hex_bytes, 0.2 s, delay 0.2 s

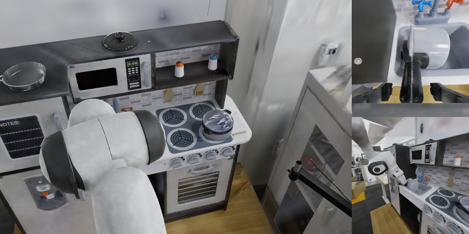R -241 950 752, -15 91 38, 97 6 25, 63. Camera 991, 1 69 72, 100 -2 0

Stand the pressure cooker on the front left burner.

8008008008008008002C6
